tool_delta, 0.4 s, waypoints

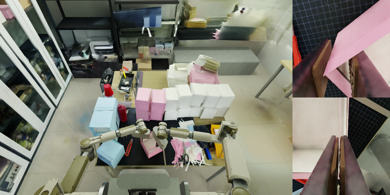R 89 1141 481, -6 100 -3, 46 0 -89, 1. L -46 1219 562, 0 100 0, 99 0 -15, 16. Camera 1301, 0 76 65, 100 0 0

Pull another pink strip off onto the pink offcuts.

R539513463488505472499 L500500500500500500496
